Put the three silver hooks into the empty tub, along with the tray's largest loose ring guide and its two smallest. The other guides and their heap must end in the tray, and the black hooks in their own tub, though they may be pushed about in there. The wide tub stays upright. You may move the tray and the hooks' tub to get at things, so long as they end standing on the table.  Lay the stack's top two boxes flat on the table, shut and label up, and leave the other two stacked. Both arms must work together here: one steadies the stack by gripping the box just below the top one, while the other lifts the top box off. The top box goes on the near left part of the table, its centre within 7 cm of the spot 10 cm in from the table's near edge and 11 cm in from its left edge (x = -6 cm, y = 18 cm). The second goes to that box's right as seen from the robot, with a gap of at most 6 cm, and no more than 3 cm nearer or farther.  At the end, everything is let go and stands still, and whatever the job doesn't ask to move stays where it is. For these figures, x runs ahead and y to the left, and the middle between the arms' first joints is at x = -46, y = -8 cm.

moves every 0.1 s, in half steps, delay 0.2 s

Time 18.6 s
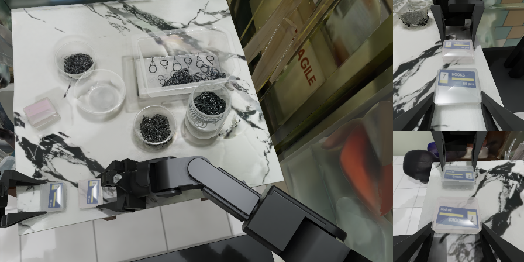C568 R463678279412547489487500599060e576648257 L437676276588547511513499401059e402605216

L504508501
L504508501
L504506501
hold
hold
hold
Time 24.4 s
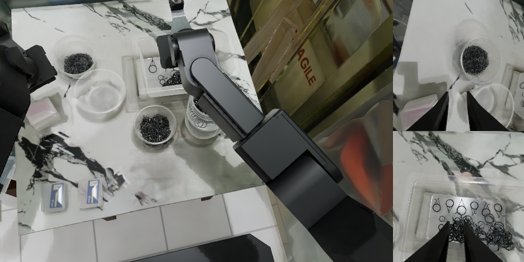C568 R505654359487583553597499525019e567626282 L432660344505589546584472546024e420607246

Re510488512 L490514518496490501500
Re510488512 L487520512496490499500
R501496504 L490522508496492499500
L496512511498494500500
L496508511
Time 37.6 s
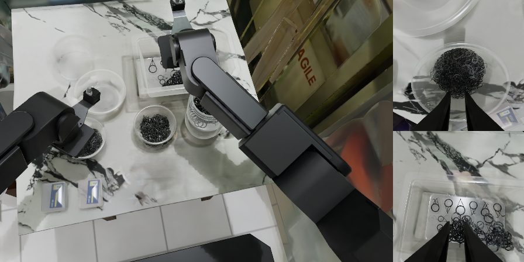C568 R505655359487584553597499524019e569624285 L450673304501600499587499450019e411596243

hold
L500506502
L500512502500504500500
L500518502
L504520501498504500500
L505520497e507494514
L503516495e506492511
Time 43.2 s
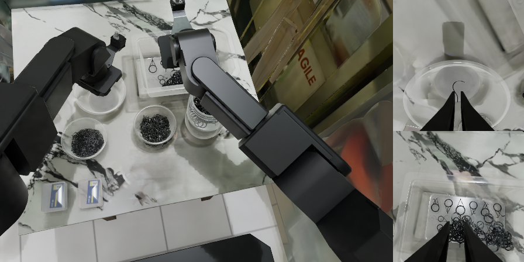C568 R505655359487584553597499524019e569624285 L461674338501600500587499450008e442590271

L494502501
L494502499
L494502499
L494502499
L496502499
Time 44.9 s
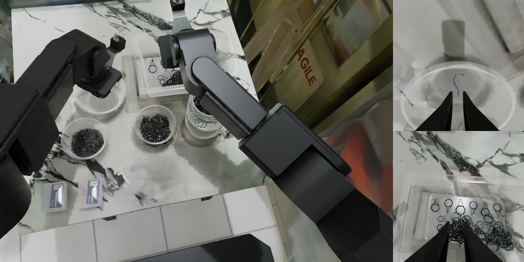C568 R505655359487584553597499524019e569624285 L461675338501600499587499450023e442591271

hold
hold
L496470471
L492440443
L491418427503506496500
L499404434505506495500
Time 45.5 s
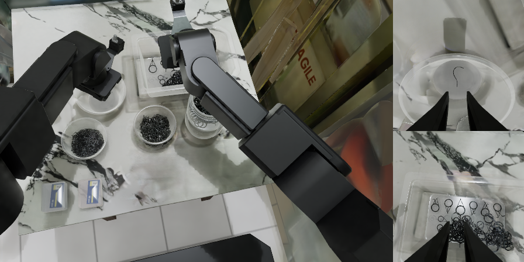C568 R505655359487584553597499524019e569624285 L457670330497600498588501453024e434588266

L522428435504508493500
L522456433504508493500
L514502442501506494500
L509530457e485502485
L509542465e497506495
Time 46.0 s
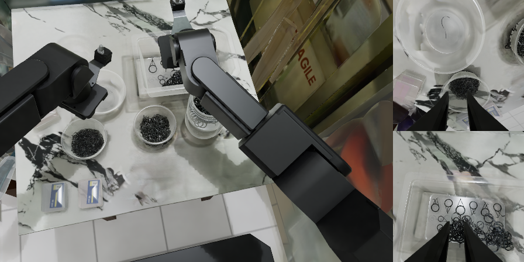C568 R505655359487584553597499524019e569624285 L457660317500600500587500451024e419583256

L502532470
L499516484
L495516487
L496516491
L496518491
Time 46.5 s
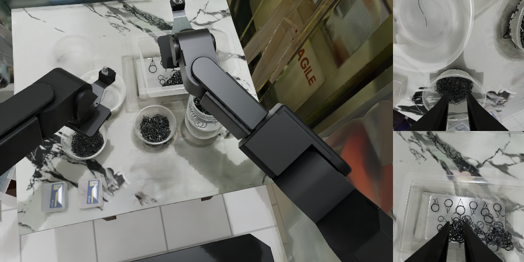C568 R505655359487584553597499524019e569624285 L459667312501600500587499450024e417585254

L496518491
L495516493
L496514497
L495514497
L494512499
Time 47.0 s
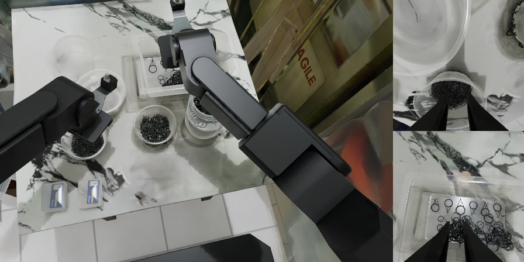C568 R505655359487584553597499524019e569624285 L459671310501600500587499450024e417587254

L496506499
L498502502
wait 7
L500506500
L500512498500496500500
L501516496
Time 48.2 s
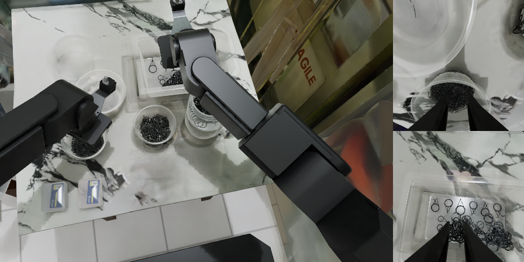C568 R505655359487584553597499524019e569624285 L458673310501600500587499451024e418588254

L505516497500498500500
L506514499500496500500
L508508500
L512504501
L512502501
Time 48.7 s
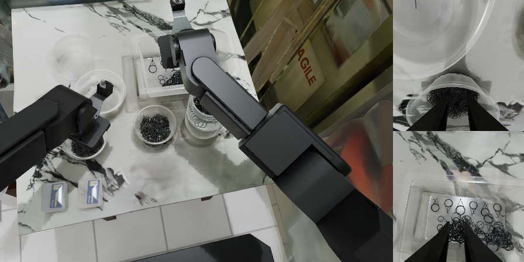C568 R505655359487584553597499524019e569624285 L457676310500600500589500454024e418590253

L512502501
L512502501
L512502501
L510502500
L510502500
L510502500
L508502500
L508502500
L508502500
L506502499
L504502499500502500495
L504502499500502500495
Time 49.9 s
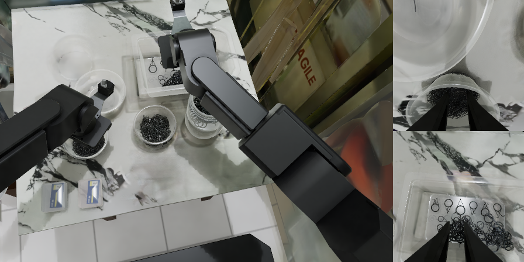C568 R505655359487584553597499524019e569624285 L458676310500600500589500454023e418590254

L505502497500502500492
L505502497498502500492
L503502496498502500492
L502502498500500500494
L498502498500500500495
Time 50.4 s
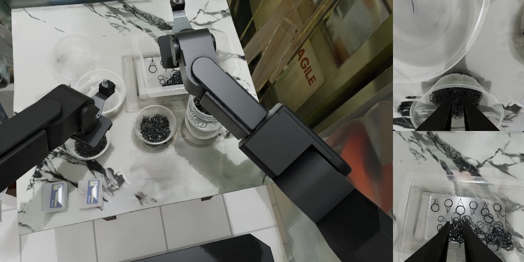C568 R505655359487584553597499524019e569624285 L458676310501600500589500454014e418590254

L500502498500500500495
L498502498500500500506
hold
hold
L498502498
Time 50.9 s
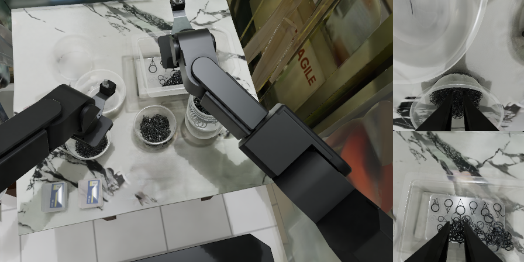C568 R505655359487584553597499524019e569624285 L458676310501600500589500454013e418590254

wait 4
L498484502
L497464505
L496426509
L497390516504502499500
L492386545506502499500
L489402569508500500500
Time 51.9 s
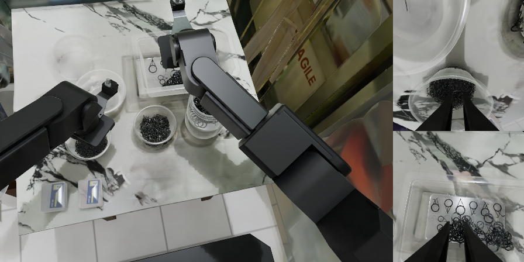C568 R505655359487584553597499524019e569624285 L460668309500600496587498452013e419587255

L494446585508498500500
L503476593506498499500
L501490582e553484550
L494502578504494499500e556490546
L482512578503496505500
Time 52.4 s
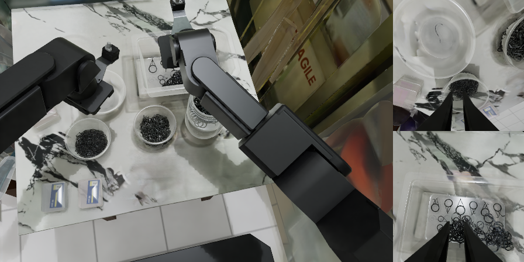C568 R505655359487584553597499524019e569624285 L462660326502600498586498449013e426581263

L485516570504494503500
L490524549504494501500
L484532527502492502500
L482532517500494502500
L488522516
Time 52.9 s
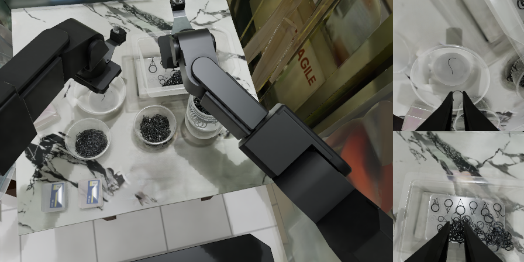C568 R505655359487584553597499524019e569624285 L461668336501600499586498449013e437584270

L492508517
L491504512
L492504511
L494506509
L496506509
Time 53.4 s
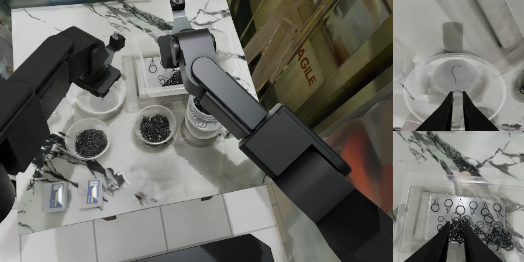C568 R505655359487584553597499524019e569624285 L461672337501600499587498450013e441587272

L496504509
L494504509
L492500509
L494494509
L494488509
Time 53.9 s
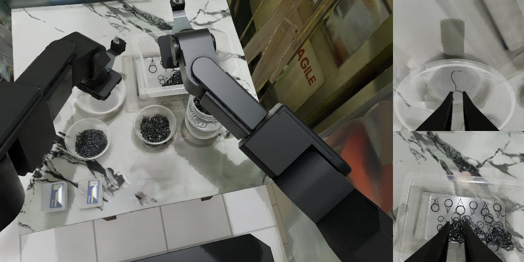C568 R505655359487584553597499524019e569624285 L461676337501600499587498450013e443589272

L496488509
L496488509
L496488509
L496488509
L496490507
L499492506
L499492506
L499496504
L500498502
hold
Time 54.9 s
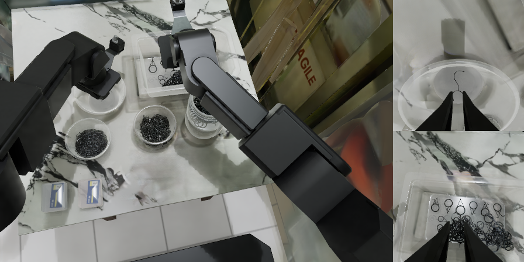C568 R505655359487584553597499524019e569624285 L460675338501600499587499451013e443589272

hold
hold
L502498500500500500514
L502498500500500500512
L502500500500500500508
hold
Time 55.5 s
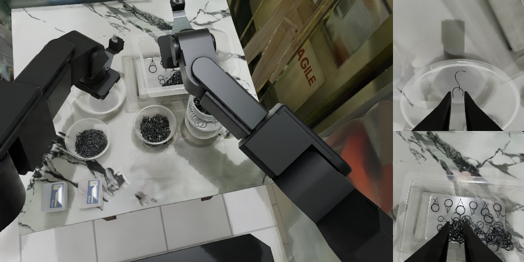C568 R505655359487584553597499524019e569624285 L460675338501600500587499451024e443588272

hold
hold
L503462486
L501422474
L497422454503506496500
L485452436
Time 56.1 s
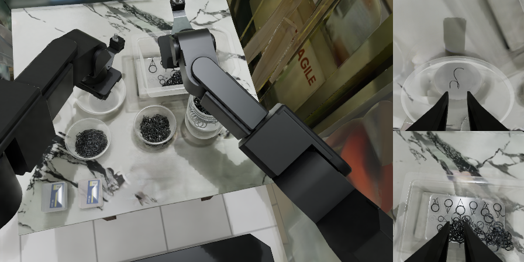C568 R505655359487584553597499524019e569624285 L461666336499600500587501451025e437586269

L494484423
L501500418496506497500
L499506418
L491514416
L488530420496506499500
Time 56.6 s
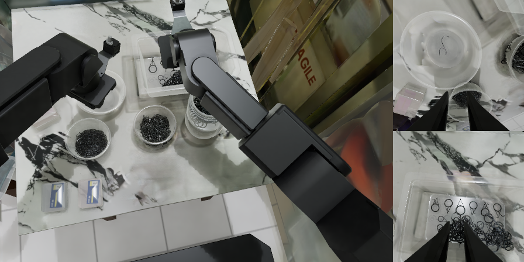C568 R505655359487584553597499524019e569624285 L461660321501600501587500451025e423581260

L492538431496508499500
L490538439496504501500
L488530448
L488520461496502501500
L488524471
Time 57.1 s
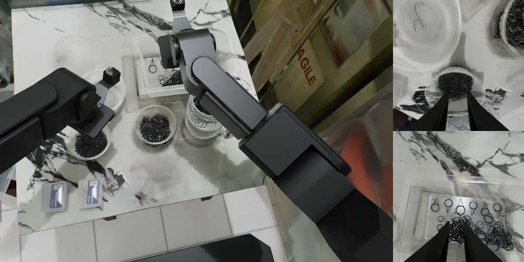C568 R505655359487584553597499524019e569624285 L461666310501600501585500447025e417583255

L486528479
L485530476
L484528478
L483526482498500502500
L483526482
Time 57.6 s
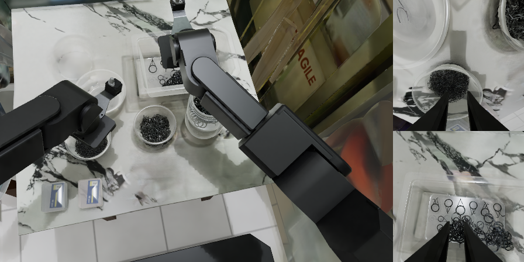C568 R505655359487584553597499524019e569624285 L461669308501600501584500446025e416584254

L484526480
L481522484
L482516486
L482512490
L480512490
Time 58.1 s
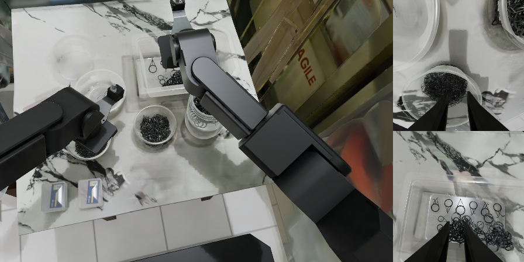C568 R505655359487584553597499524019e569624285 L462671306501600501584499445025e417585253

L482512490
L480512490
L482510490
L487506495
L494502499
hold
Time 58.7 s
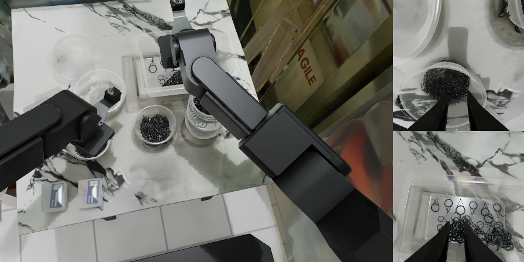C568 R505655359487584553597499524019e569624285 L459673305500600500584500446025e416586253

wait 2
L500506498
L500512498500504500500
L500516498
L502516498500504500500
L506514499
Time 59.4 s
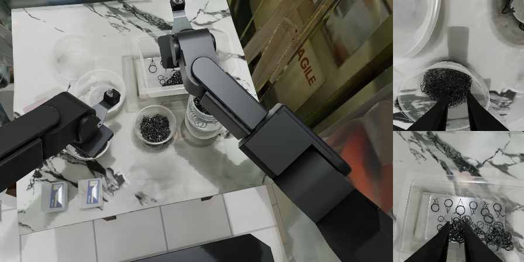C568 R505655359487584553597499524019e569624285 L459675305500600500584500445025e416586253

L508508500
L508504502
L506504501
L506504501
L506504501
L506502501
L506504501
L508504502
L506502501
L506502501498502500495
L506504501498502500495
L508504502500500500492
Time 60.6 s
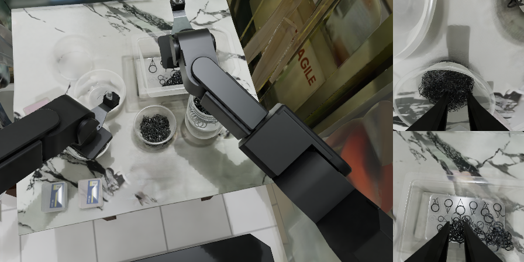C568 R505655359487584553597499524019e569624285 L458676305500600500583500444024e416587252

L511502498500500500492
L511504496498502500492
L513504497498504498494
L513502497498502498495
L511502496498502500495
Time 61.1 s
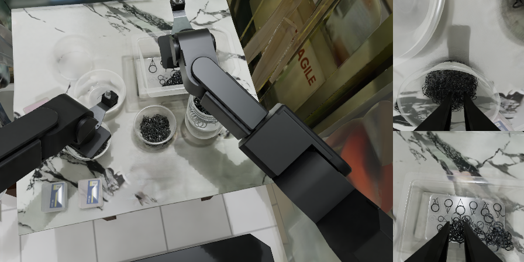C568 R505655359487584553597499524019e569624285 L458676305500600500583500444015e416587253

L511502498500502500506
L513502497
L511504496
L511504496
L511504496
L511504496
L509502496
L509504496
L510484502
L509466508
L509432533
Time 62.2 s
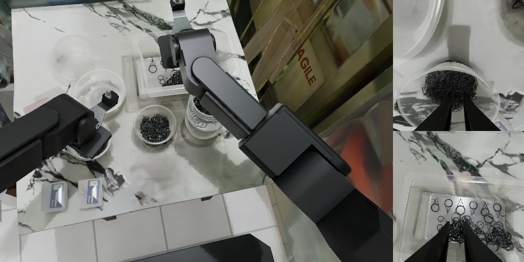C568 R505655359487584553597499524019e569624285 L458676305499600499583500444015e417585253

L508404557
L510394580509500498500
L509400584507496497500
L504436587506494499500
L501466592506494499500
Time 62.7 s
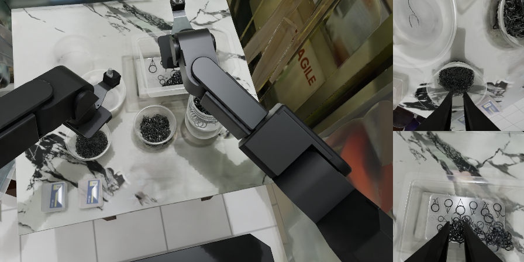C568 R505655359487584553597499524019e569624285 L460660313500600497582498443015e419580257

L498482575504494501500
L494506566504492501500
L493526564504494499500
L494534556502492500500
L495538542502492500500
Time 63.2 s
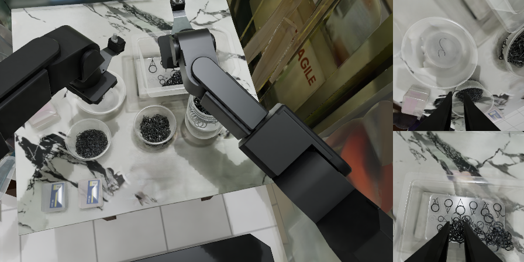C568 R505655359487584553597499524019e569624285 L462660330500600499582499443015e429579265

L491532535
L486526528
L489522522
L494510519
L493508513
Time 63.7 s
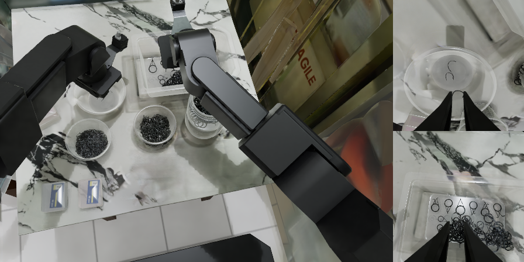C568 R505655359487584553597499524019e569624285 L462670336501600500584499445015e439585271

L494508511
L494510507
L497510505
L498508508
L496506507
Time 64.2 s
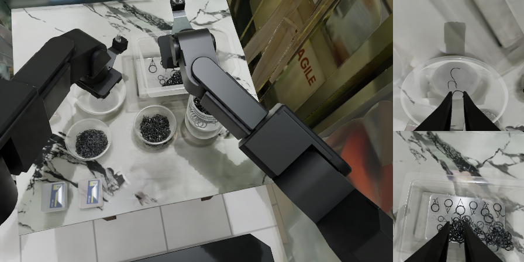C568 R505655359487584553597499524019e569624285 L462674337501600500584499446015e442588272

L496502507
L496498507
L496494507
L501492506
L501492506
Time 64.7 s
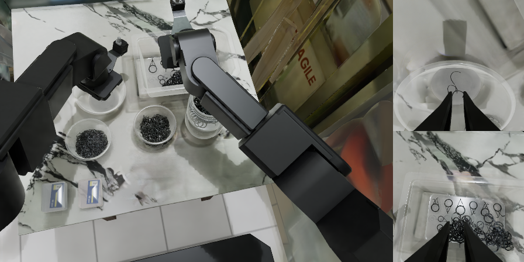C568 R505655359487584553597499524019e569624285 L461676337501600500584499446015e443589272

L501492506
L501492506
L501492506
L501496504
L502496502
L500496502
L500496502
L500496502
L500496502
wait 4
R526516503488502498500 L498500500500500500514
R550534506477504495500 L498500500500500500507
R562534517477508493500
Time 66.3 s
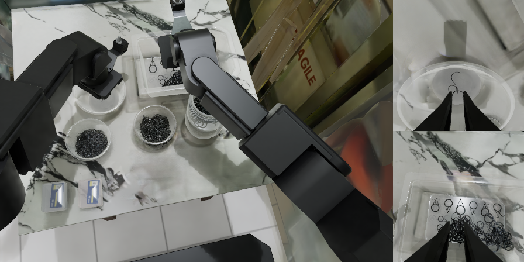C568 R505655358487585551597500525019e570623285 L461675338500600500584500446019e443588272

R561536521475510493500 L493470496502498500500
R548540514469508493500 L487442493502496498500
R534528511478508495500 L489448494
R521522508478508495500 L466468478511492494500
R506522501473506494500e472454525 L456482458516486491500
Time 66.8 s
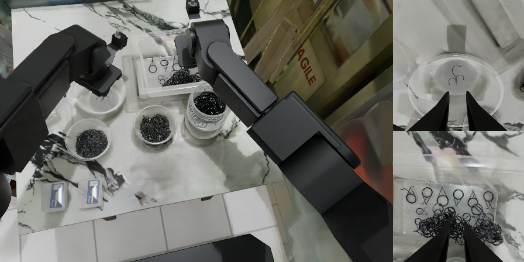C568 R518665360494595530598500520019e571618289 L460666339501600504586502449022e435584268

R503518505477506495500 L450484448512490490500
R493522492483500492500 L449484450514490493500
R491544474480502496500 L461484453516490491500
R492546470482502496500 L470488451512492490500e435510431
R494526482490500498500 L453492449512488490500e436514423
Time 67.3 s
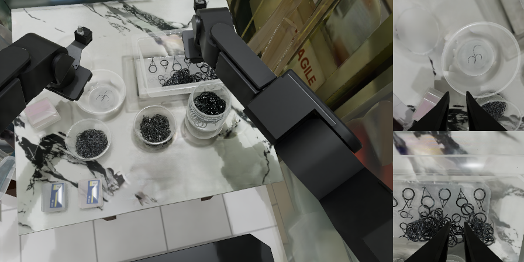C568 R520670360498599514599500516019e568612292 L449660332506598520591503459022e419581256

R489508492 L461490451515486489500
R485502493 L459488453512488492500
R485500495e492486507 L478496467505496495500
R485500495e494486507 L485500472505496495500
R501494504503498495500 L485498474508494493500
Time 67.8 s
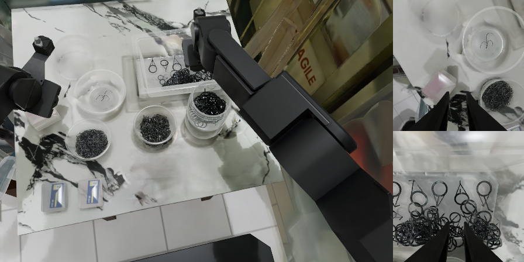C568 R519674357496600508599502516019e566612292 L437656323508595532595502470022e406581241

R498496502 L474498468505494495500
L471502473503492496500
L484502478501494496500
L492502480501498496500
L486502479503496496500
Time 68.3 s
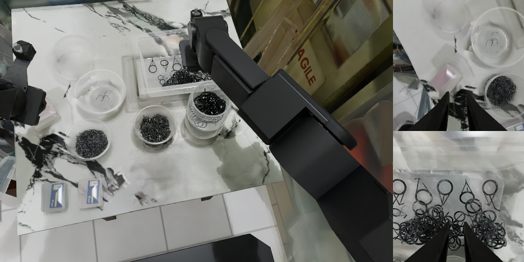C568 R519674358499600509599500517019e566611292 L434654321509592538597501474022e402581235

L482504478502494498500
L485506476500496498500
Re503488507 L492506482
Re503488507 L493506486
R515498507503498495500 L497508487
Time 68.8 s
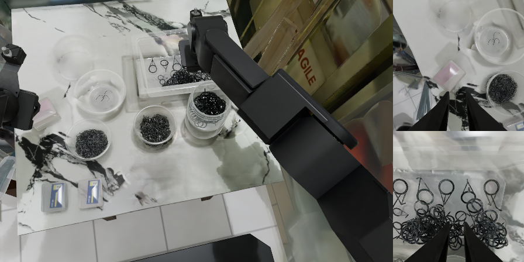C568 R517674356496600508599503516019e566610293 L431653319509590542597501477022e401580232

R506500501 L497508487
R506502501 L497508487
R506502501 L494508489
R506502501 L496506491
L499502496
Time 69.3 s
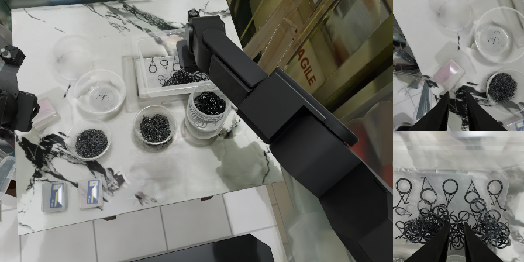C568 R518674357498600509599500517019e565609293 L431653318509591541597501477022e400580231

hold
hold
hold
hold
hold
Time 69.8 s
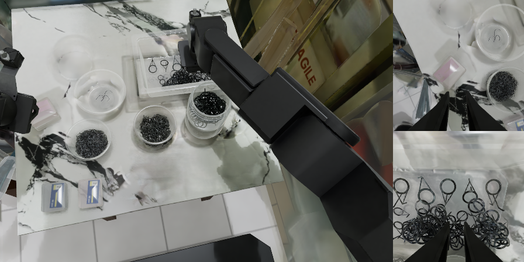C568 R519674357498600509599500517019e566609293 L431653317510591541597500477022e400580231

hold
R501506494
R502512490498500498500
R503518486
R497520483
R498524481496498499500
R499528477
R500526480494500499500
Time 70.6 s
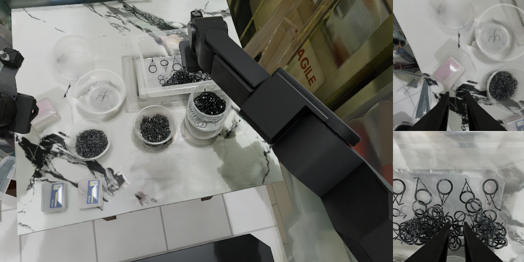C568 R520675357499600509599499516019e566609293 L431653317510591541597500477022e400580231

R500522482e502506498
R499516485
R503510495
R505508495
R503508495
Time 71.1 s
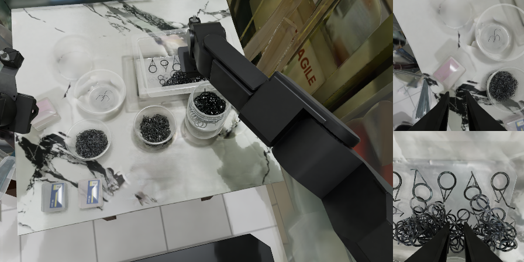C568 R519677355499600507599500517019e566610293 L431653317510591541597500477022e400580231

R503510495
R503510495
R503508495
R501508496
R503508495
R501508494
R501508494
R503508495
R501508494
R501508496
R499504496
R501504496
R498504498500500500495
R498504498500500500495
R501504496500500500493
R501504496498500500495
